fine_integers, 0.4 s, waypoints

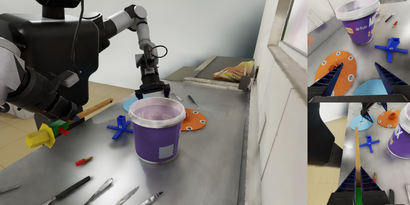R 199 -130 134, -16 71 -68, 98 3 -20, 14. L 326 194 78, 51 -68 -53, -85 -49 -18, 103. Camera 666 -477 424, -42 81 -41, 89 46 0
19885,-13036,13359,-17356,-16333,-5292,1388,32586,19391,7755,20857,-13457,12928,10340

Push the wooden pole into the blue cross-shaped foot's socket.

19903,-13053,13335,-17348,-16334,-5286,0,23911,8331,7168,15933,-13689,11079,10340
